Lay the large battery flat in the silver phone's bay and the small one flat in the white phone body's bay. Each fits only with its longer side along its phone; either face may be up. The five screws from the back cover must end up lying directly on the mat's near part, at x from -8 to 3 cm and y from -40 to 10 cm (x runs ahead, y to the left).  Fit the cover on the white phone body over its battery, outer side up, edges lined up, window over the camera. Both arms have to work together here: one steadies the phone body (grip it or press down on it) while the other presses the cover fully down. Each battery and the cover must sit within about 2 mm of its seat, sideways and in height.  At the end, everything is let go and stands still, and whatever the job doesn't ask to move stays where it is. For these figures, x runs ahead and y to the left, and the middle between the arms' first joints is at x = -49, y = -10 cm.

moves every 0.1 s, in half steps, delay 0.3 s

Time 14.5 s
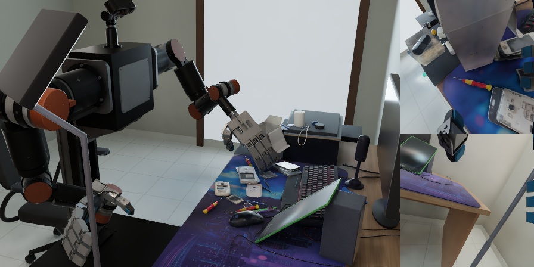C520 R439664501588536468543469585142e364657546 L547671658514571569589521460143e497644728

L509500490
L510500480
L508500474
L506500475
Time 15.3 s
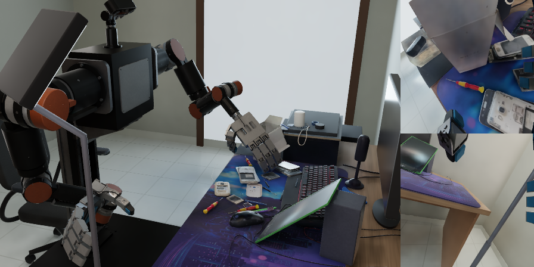C520 R439664501588536468543469585142e364657546 L551671652514571569589521460141e498641722

L503484486
L498472501
L509486495495502498478
L518504485492502496478
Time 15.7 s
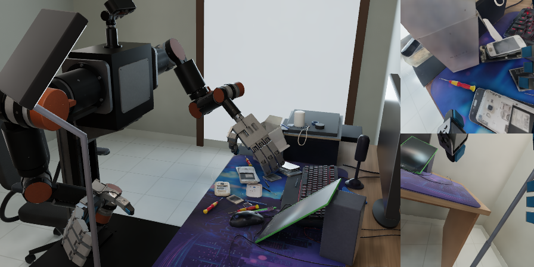C520 R439664501588536468543469585142e364657546 L551670648514570570589521460143e498640719

L518510485490502497506
L518510485490502497500
L519512487490502497500
L517510488490502497500
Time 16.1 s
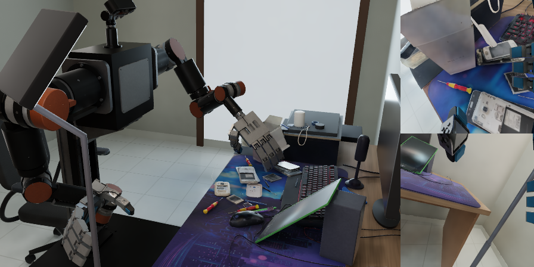C520 R439664501588536468543469585142e364657546 L554669645517574565589517458119e499639719

L517510488492502496481
L518510485490502497481
L518512485490502497500
L518512485490502497500
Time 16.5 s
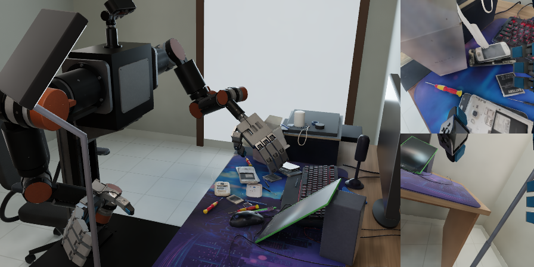C520 R439664501588536468543469585142e364657546 L559671642520578559589511455101e498641721

L518512485490504497500
L517510488492502496500
L516508486490502497480
L517510483490502497480
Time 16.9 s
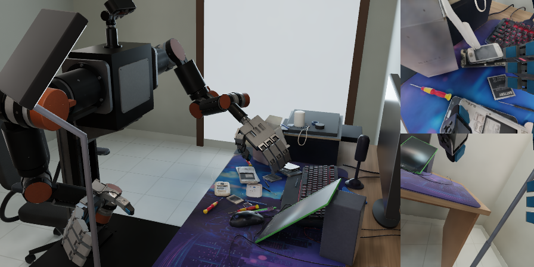C520 R439664501588536468543469585142e364657546 L562674638524582553588505453099e499641723

L519512487493502498505
L516510486491502499500
L517508488490502497500
L513508489492502496500
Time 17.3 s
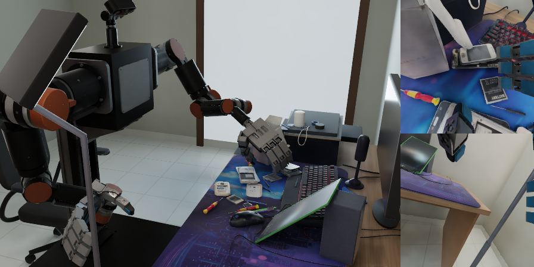C520 R439664501588536468543469585142e364657546 L566676635526584547587500451077e500641725

L510506492
L510506492496502499481
L511504490493502498481
L510506492
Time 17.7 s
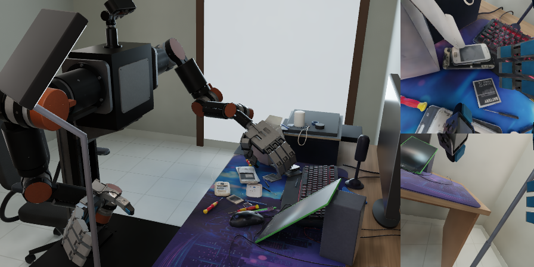C520 R439664501588536468543469585142e364657546 L569678633528586542587496450078e502639726

L508506493497502499500
L508502493495502498500
L507504495
L505504496497500499500
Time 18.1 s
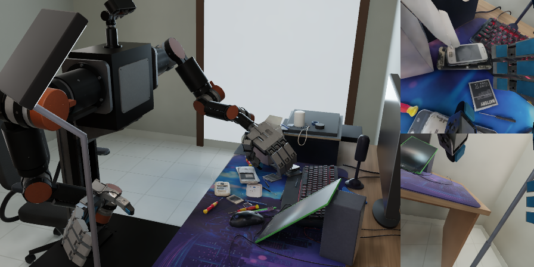C520 R439664501588536468543469585142e364657546 L572679630530588538586492449058e504637727

L505502496496500499500
L505502496
L505502496497502499500
L505502496
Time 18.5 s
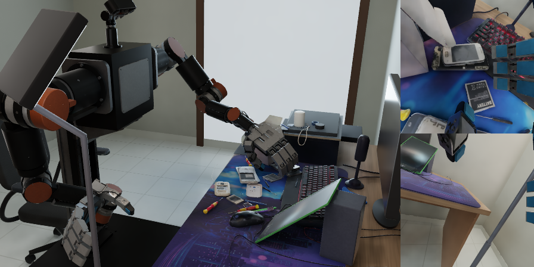C520 R439664501588536468543469585142e364657546 L573679630531588535586490449058e506636728

L501504496e482516485
L501502496e477518483
L503502497496500501500
L503502497
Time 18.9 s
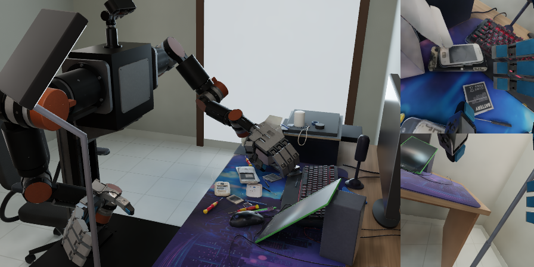C520 R439664501588536468543469585142e364657546 L574680629532588534585489448058e505636726

L501504496496500501500
L502502495
L501502496
L501502497497500499500
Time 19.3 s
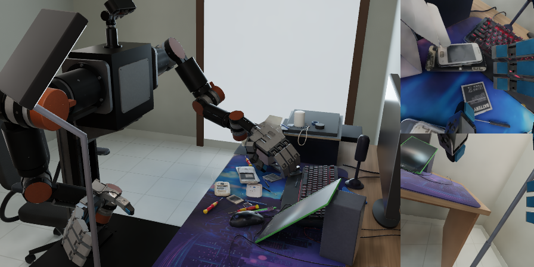C520 R439664501588536468543469585142e364657546 L575680628533589533585487448058e501638723

L503502497
L501502496
L503500497
hold
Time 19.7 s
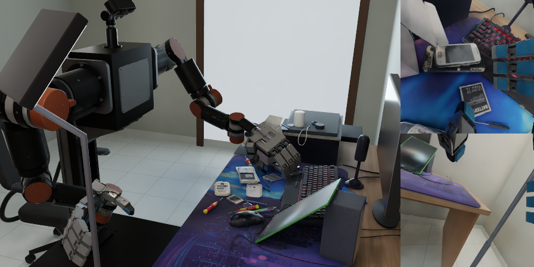C520 R439664501588536468543469585142e364657546 L575681628533589531585487448058e499640721

hold
hold
hold
L499502503499502498506
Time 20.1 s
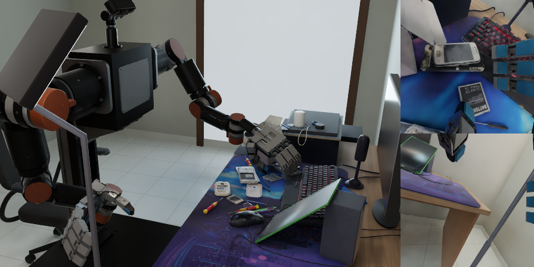C520 R439664501588536468543469585142e364657546 L576681627533589531585487448058e498640719

L499504503499502498506
L499504503500502500500
L499504503502502499500
L501504504504502499500
L501504502
L499502503501502497500
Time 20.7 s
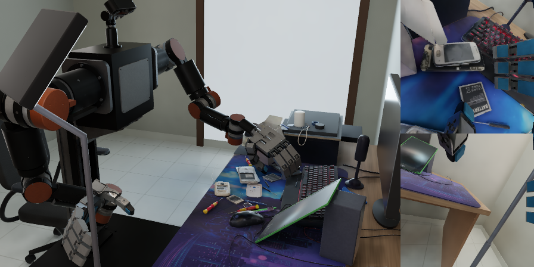C520 R439664501588536468543469585142e364657546 L575681628535589531584486447062e497641720

L499504503
L499504504502502499500
L499504503504502499500
L501504502
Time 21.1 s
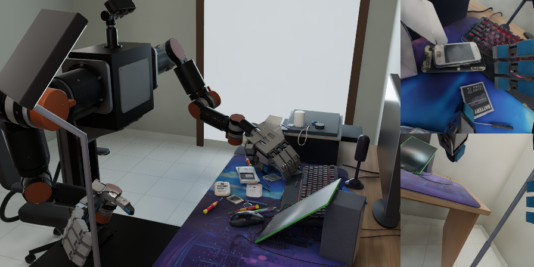C520 R439664501588536468543469585142e364657546 L576682628536588532582485445063e498641720

L499504503501502497500
L499504503501504497500
L499504503
L499504504502502499500
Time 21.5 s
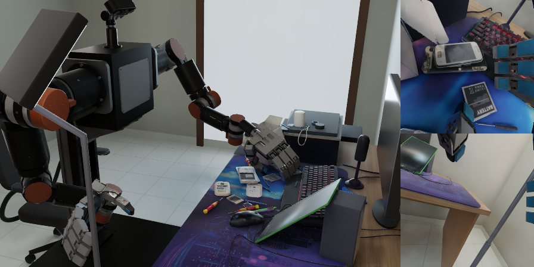C520 R439664501588536468543469585142e364657546 L575683629538586533581485444063e498641720

L499504504504502499500
L501502502503502497500
L500502500501502497491
L500504500500500500491
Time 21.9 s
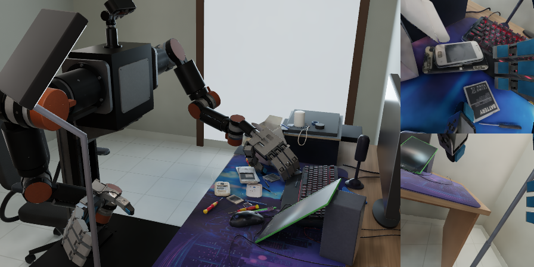C520 R439664501588536468543469585142e364657546 L575684630539586533580486442063e497641721

L500506500
L500504500
L500502500
L500504500
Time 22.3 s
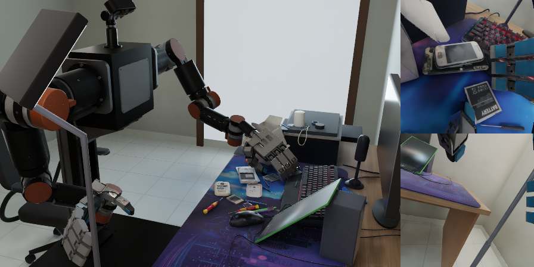C520 R439664501588536468543469585142e364657546 L575685630541585534580485441052e497641721

hold
L500500500
hold
hold
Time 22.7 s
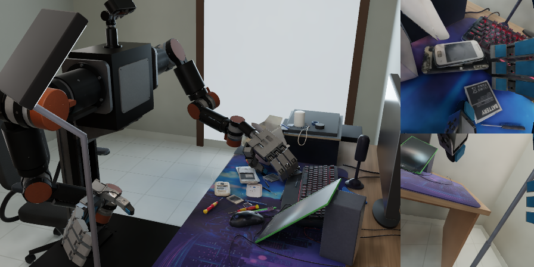C520 R439664501588536468543469585142e364657546 L575685630541585533580485441052e496642720

hold
hold
hold
L500502500501500502500
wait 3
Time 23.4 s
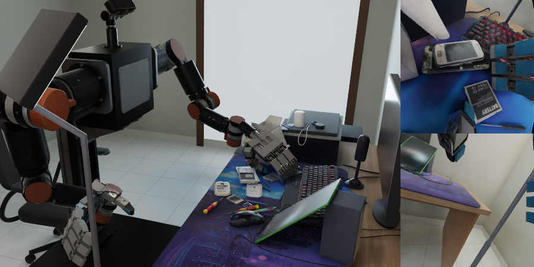C520 R439664501588536468543469585142e364657546 L575685630540585534580486441052e497641720

hold
hold
L501502502
L501502502499500498500
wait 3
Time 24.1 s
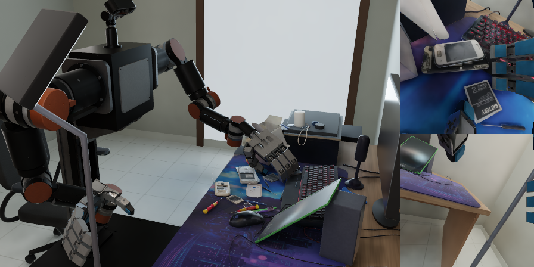C520 R439664501588536468543469585142e364657546 L575685629541585533580485441052e497641720

hold
L501500502500500500492
L501500502500500500492
L500502500
hold
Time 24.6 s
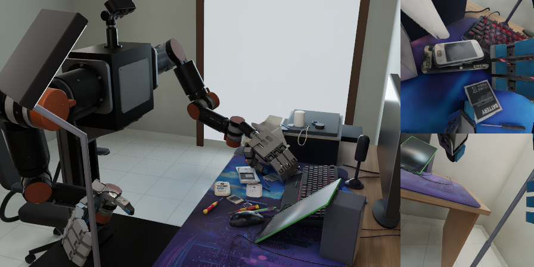C520 R439664501588536468543469585142e364657546 L575685630541585533580485441051e496642720

hold
hold
hold
hold
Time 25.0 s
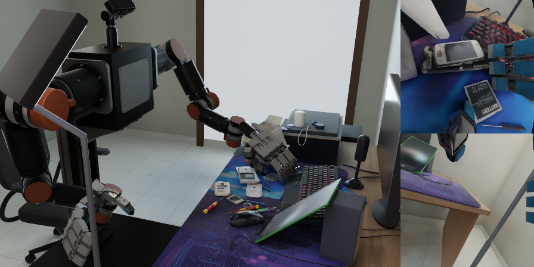C520 R439664501588536468543469585142e364657546 L575685630541585533580485441046e496642720

L501502502503500503500
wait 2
L498500501
L498498501
L501496502
L500494500
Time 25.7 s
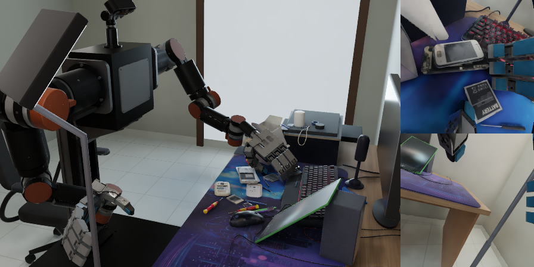C520 R439664501588536468543469585142e364657546 L575685630540585534580486441046e498641720

L492474495499500498491
L485456488499500498490
L494474494
L503492501
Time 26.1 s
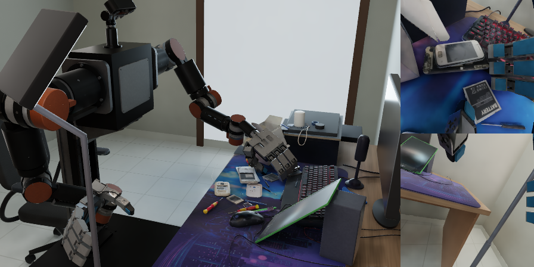C520 R439664501588536468543469585142e364657546 L574683629539586534580487442036e499640722

hold
hold
hold
L503504503500500500517
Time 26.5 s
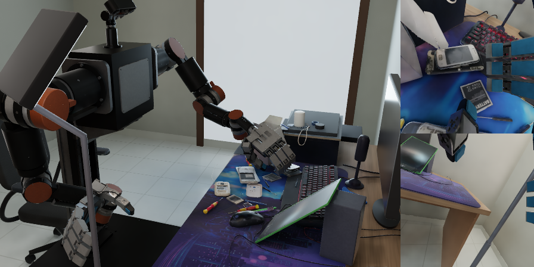C520 R439664501588536468543469585142e364657546 L573679628540585534580486441034e503638725

L506506506500500500517
L504508505500500500507
L504508505
L501508504500500500511
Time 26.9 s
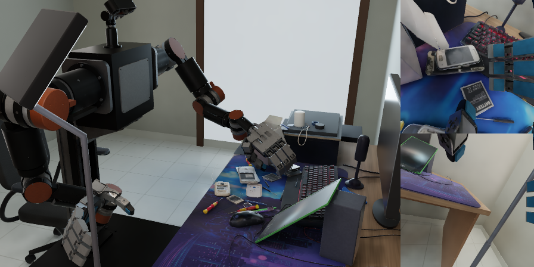C520 R439664501588536468543469585142e364657546 L574680629540585534580486441048e502639725

L501508502500500500511
L500508500500500500505
L500506500
L500506500
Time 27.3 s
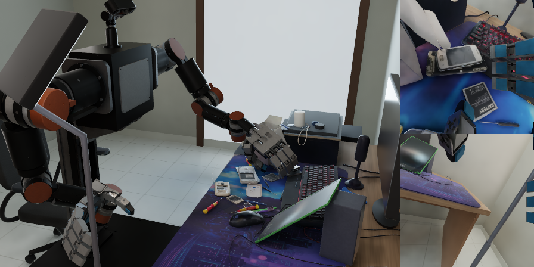C520 R439664501588536468543469585142e364657546 L574682630541584535579485441057e500640724

L503506501
L501504502
L500504500
L500504500
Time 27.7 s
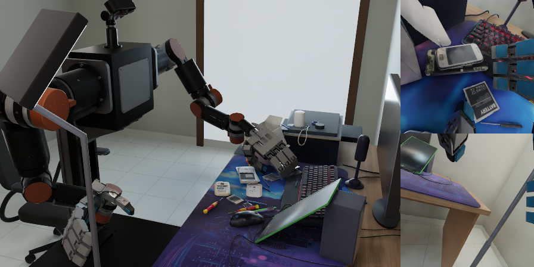C520 R439664501588536468543469585142e364657546 L575683630541584535579485441058e499640723

L500504500
L501504502
L500504500
L500504500
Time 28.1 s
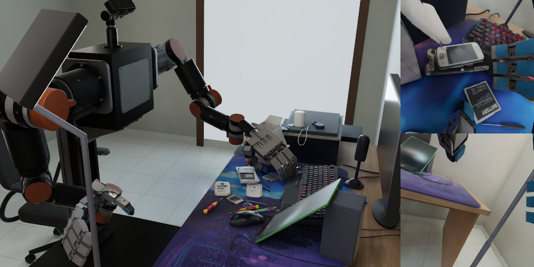C520 R439664501588536468543469585142e364657546 L575684630541584535579485441058e498641723

L500504500500500500495
L500504500500500500495
L500504500
L500504500
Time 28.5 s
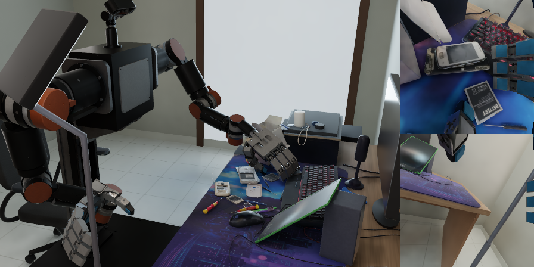C520 R439664501588536468543469585142e364657546 L575685631541584535579485441058e498641722

hold
hold
hold
hold
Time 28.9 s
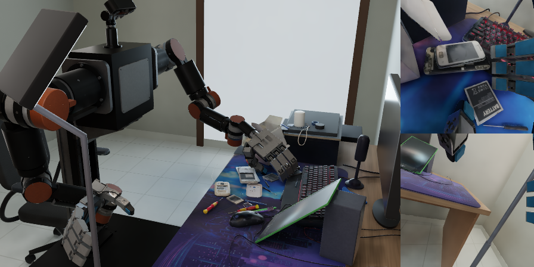C520 R439664501588536468543469585142e364657546 L575685630541584534579485441054e498641722

hold
hold
L500500500501500502494
L500500500503500503494
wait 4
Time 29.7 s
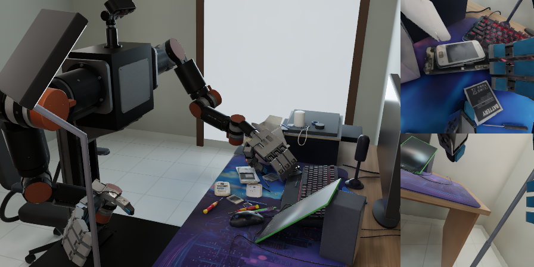C520 R439664501588536468543469585142e364657546 L575685630540584535580487441048e498641722

L500502500497500499500
hold
hold
hold
L500498500
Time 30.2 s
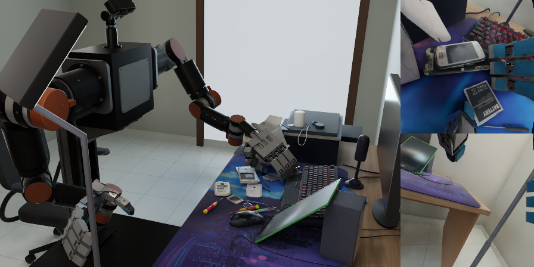C520 R439664501588536468543469585142e364657546 L575685630541585535580486441048e498641722

hold
L500496500
L500492500
L503494501
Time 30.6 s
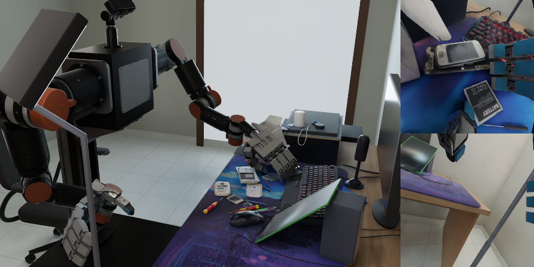C520 R439664501588536468543469585142e364657546 L575685630540585535580486441048e498641722

hold
hold
hold
hold
